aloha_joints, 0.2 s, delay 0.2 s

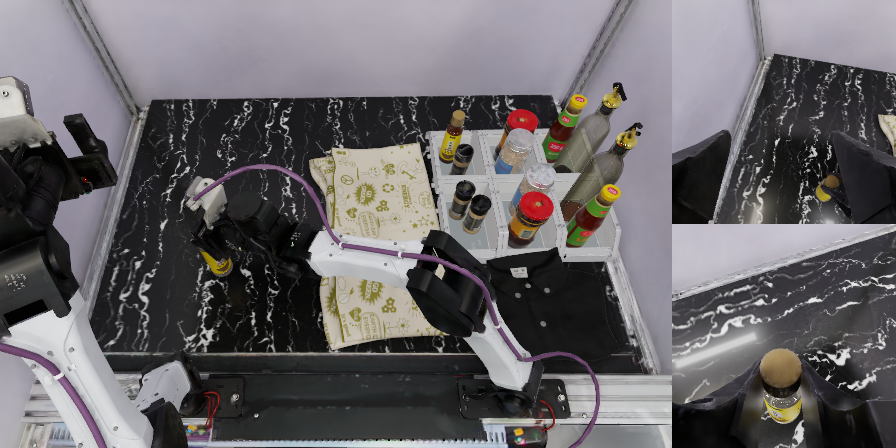R joints 65 125 99 10 -4 -1, 264 282 174, 35 89 -28, 93 -37 -1, 29. L joints 25 57 100 -55 13 3, 230 380 462, 96 21 -20, 22 -98 1, 86. Camera -177 6 953, 51 2 -86, 0 -100 -2
[0.437, 0.989, 1.747, -0.968, 0.231, 0.048, 1.00, 1.131, 2.182, 1.722, 0.177, -0.062, -0.010, 0.34]

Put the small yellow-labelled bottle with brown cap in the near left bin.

[0.437, 0.989, 1.747, -0.968, 0.231, 0.048, 1.00, 1.116, 2.108, 1.688, 0.216, -0.078, -0.018, 0.00]
